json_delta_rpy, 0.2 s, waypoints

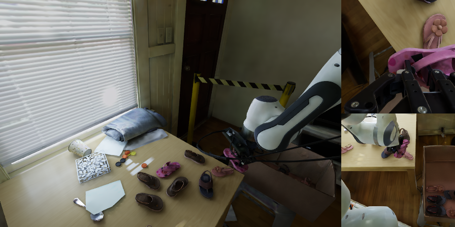R 474 125 160, 4 0 -100, 96 -27 4, 21. Camera 176 702 754, 73 -45 -52, -51 -86 3

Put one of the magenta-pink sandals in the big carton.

{"arm": {"position": {"x": 6.7, "y": -60.2, "z": 9.9}, "rotation": {"roll": 1.5, "pitch": -0.8, "yaw": -7.5}, "grip": 0.00}}
